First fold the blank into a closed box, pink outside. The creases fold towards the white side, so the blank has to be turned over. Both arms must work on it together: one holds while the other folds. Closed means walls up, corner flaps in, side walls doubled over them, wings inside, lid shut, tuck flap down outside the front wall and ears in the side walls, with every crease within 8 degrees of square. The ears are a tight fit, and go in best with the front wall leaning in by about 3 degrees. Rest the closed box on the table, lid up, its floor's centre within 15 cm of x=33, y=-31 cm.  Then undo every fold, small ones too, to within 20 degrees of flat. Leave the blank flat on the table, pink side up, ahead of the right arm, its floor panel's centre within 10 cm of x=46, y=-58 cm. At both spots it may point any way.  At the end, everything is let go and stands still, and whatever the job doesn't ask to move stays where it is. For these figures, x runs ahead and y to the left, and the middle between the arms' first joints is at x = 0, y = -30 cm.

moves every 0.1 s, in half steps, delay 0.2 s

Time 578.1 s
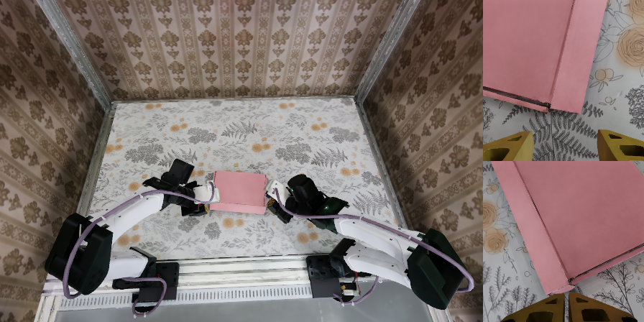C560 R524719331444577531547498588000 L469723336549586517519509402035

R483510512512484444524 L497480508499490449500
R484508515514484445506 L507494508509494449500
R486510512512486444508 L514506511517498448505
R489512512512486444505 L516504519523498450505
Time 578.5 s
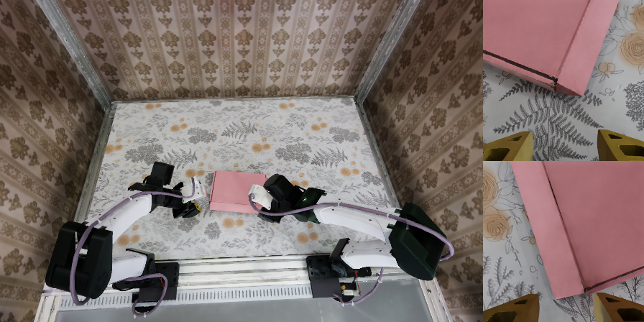C560 R520721331461587529538487592032 L464724335561577518530498405035

R498510509508490456500 L515490529523498460500
R504510508508490456505 L517474533522502471500
R505510506507490458505 L516462535520504480500
R498508506507488458500 L511468528514504485500
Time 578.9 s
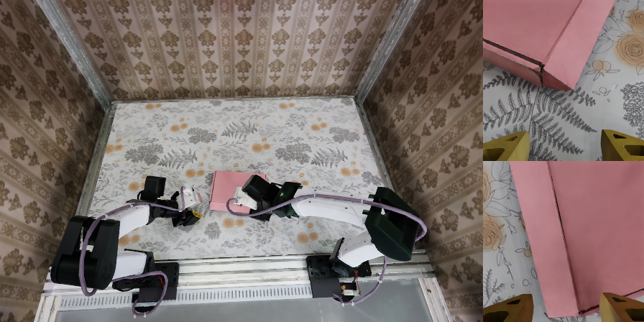C560 R515722333477592532528475593040 L464730333572565522533495406039

R503506502504490468500 L507476518508502489500
R509506502504492468505 L505480516507502490500
R507506500504492468505 L505482514506502492500
R500508503504490465500 L504486511504502495500
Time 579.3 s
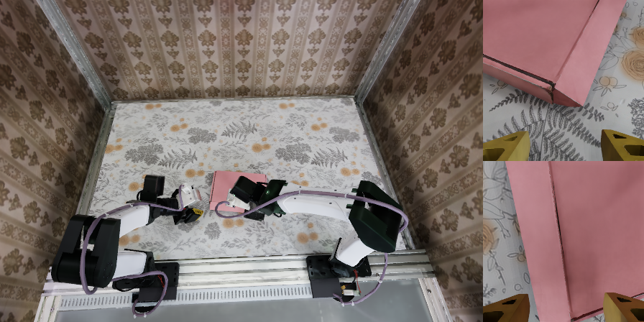C560 R513722334489593534520468593045 L466727336576560525533499405039

R499510502505490464500 L503490510
R506508502503492470500 L501492508
R514506498502494474506 L500496507
R520504497500496480506
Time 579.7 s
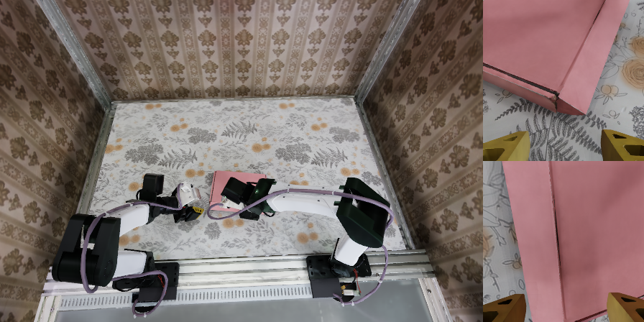C560 R509722335497593537513464592048 L466725337578558526532499405039

R517504498500496483500
R512504497499496484500
R511504498498496486500
R510506497498496489500
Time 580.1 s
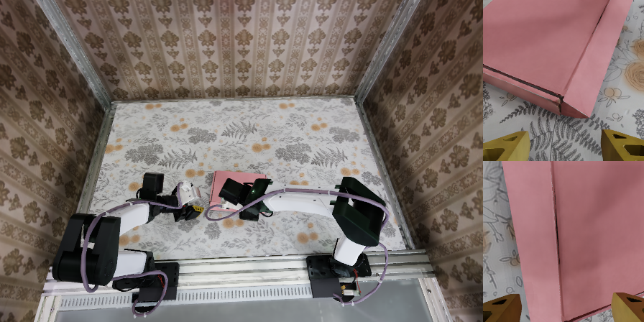C560 R510722335500593537512463592053 L466725338578557526532499405039

R510504497499498492505
R507502498499498494505
hold
hold
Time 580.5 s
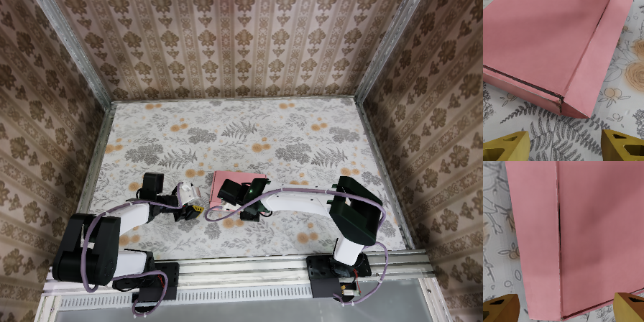C560 R512723335504593537509463593056 L466725338578557526532499405039

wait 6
R498512499
R498520499
R497524498
R500522497
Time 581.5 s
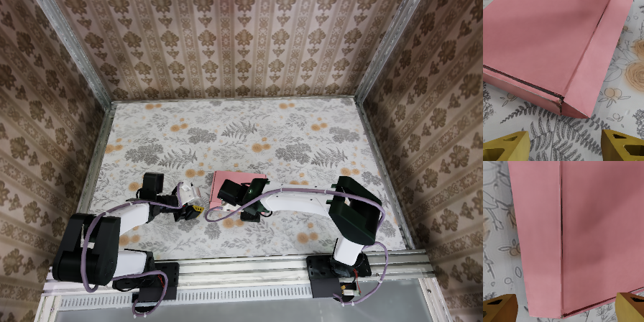C560 R512723335505593536507464593058 L466725338578557526532499405039

R501524496
R502526497
R505530496
R505534496
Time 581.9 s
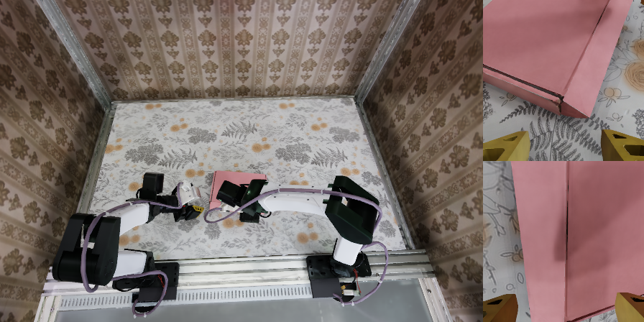C560 R511725335505593536507464593058 L466725337578558526532499405039

R505528496
R504522495
R504516495
R505514496
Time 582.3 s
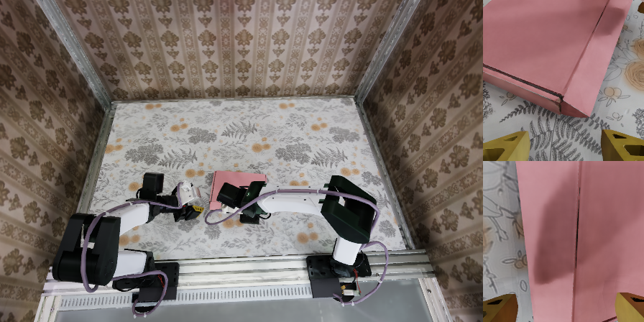C560 R512727335505593536507464593058 L466725337578558526532499405039

R507514498
R508514496
R507510498
R501506498
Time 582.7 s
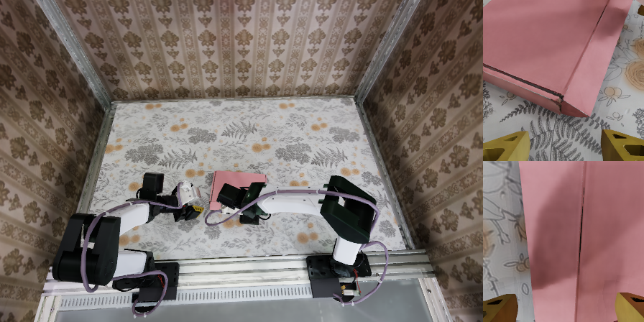C560 R512728334505593536507464593058 L466725337577558526532499405039

R499500502
hold
hold
hold
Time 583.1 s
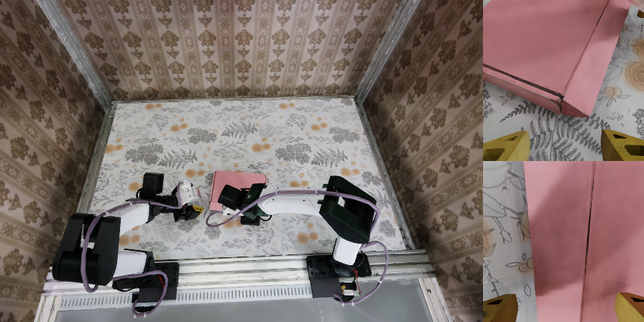C560 R512729334505593536507464593058 L466725337577558526532499405039

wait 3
R500504500
R500506500
R500510500
R500512500
R500514500
R499514502
R499512502
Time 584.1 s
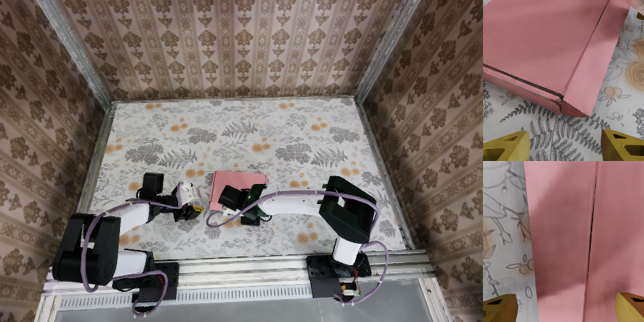C560 R512730334505593536507464593058 L466725338577558526532499405039

R499510502
R499508502
R499506502
R499506502
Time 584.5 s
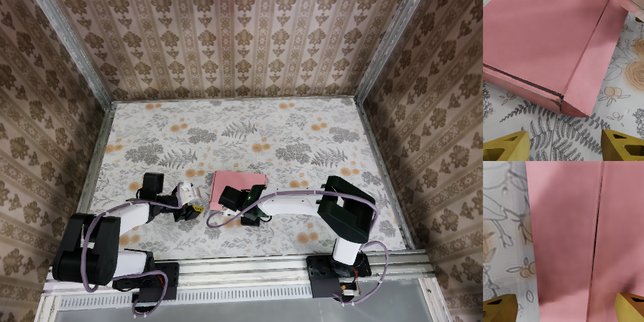C560 R512731334505593536507463593058 L466725338577558526532499405039

R499506502
R499506502
R500506500
R500506500
R498506499
R500506497
R500506497
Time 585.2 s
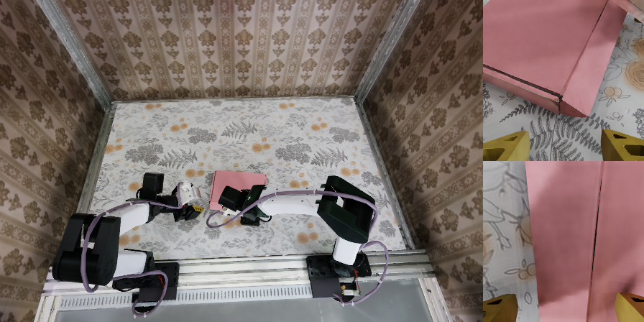C560 R512731334505593537508463592058 L466725338577558526532499405039

R500504500
R500504500
R500504500
R499502502
R499502502498500499495
R499502502498500499495
R498502503497500500494
R499502502
R499502502494498501495
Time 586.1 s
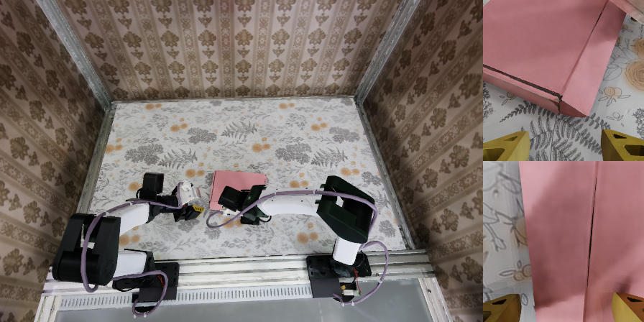C560 R512731335505592538508461592053 L466725338577558526532499405039

R499502502494498501500
R497502500494498501495
R498502499493498500500
R498502499493498500500
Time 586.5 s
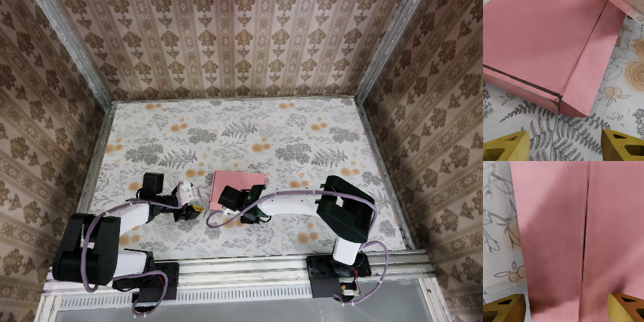C560 R512730336505592540508460591046 L466725338577558526532499405039

R500502497493498500500
R498502496493498500500
R498502496492498501500
R498504496492498501500
R498504496492498501500
R500502497493498500500
R500502497493498500500
R500502497493498500500
R498504496492498501500
R498502496492498501500
R498504496492498501500
R500502497493498500500
R500502497493498500500
R500502497493498500500
R498502496492498501500
R498504496492498501500
R498502496487498500500
R500502497484498501500
R500500497482498501500
R498500496479498502500
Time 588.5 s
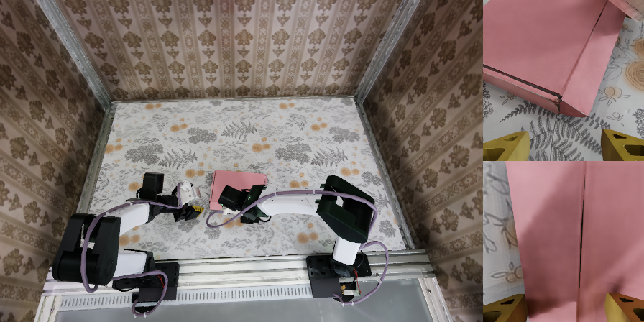C560 R512730336505592539509460591045 L466725338577558526532499405039

R499500494477496500500
R500500493477496500500
R502500491477494500495
R502498491477494500495
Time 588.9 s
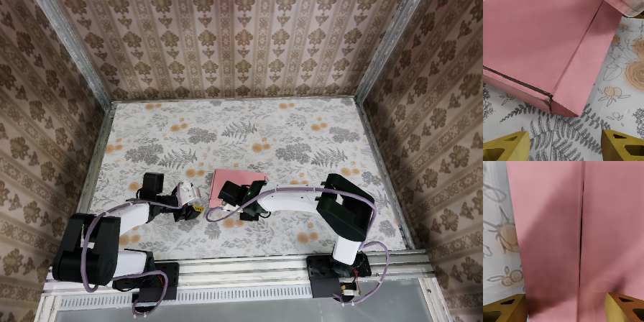C560 R511730337503594534510465593045 L466725338577558526532499405039

R503498490476494499495
R503500490476496499500
R503500490476496499500
R503500490474496498500
